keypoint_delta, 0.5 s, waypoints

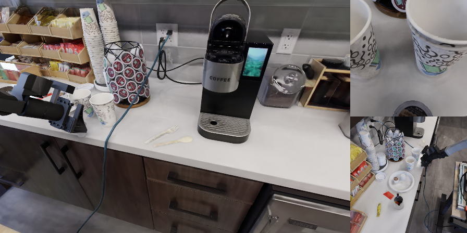R -370 413 497, 34 67 66, 89 0 -46, 74. Camera 453, 0 59 81, 100 0 0

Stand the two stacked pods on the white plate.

R502499504499498504506498498
